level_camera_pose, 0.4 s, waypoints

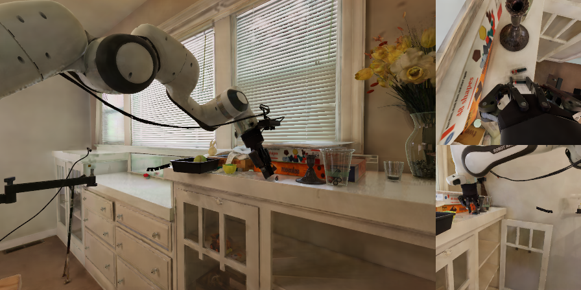R 180 133 760, 37 91 -20, -51 2 -86, 42. Camera 152, 0 4 100, 100 1 0
R545533440537591480449502414042

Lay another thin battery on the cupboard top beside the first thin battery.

R545533440537591479448502414002
